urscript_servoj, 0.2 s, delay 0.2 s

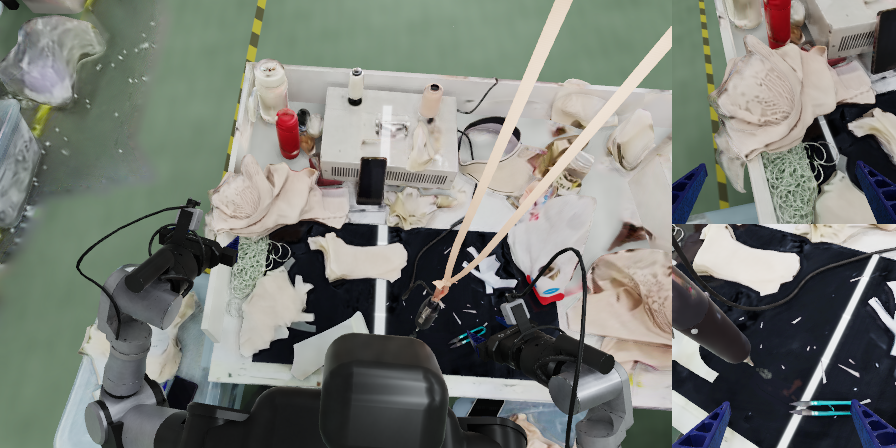R joints 18 -46 -40 -142 -84 82 -98, 286 -289 221, 56 42 -71, 49 -86 -13, 79. L joints -14 47 30 -132 60 89 82, 434 321 306, 78 -21 -59, -25 -97 1, 103. Camera -7 36 1307, 43 2 -90, 7 -100 1
servoj([0.3158, -0.8077, -0.6932, -2.4870, -1.4712, 1.4266, -1.7092]) # right
rq_move(60) # right
servoj([-0.2371, 0.8252, 0.5263, -2.3064, 1.0396, 1.5464, 1.4351]) # left
rq_move(0) # left

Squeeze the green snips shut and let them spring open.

servoj([0.1832, -0.9869, -0.5562, -2.4680, -1.3552, 1.5201, -1.2798]) # right
rq_move(69) # right
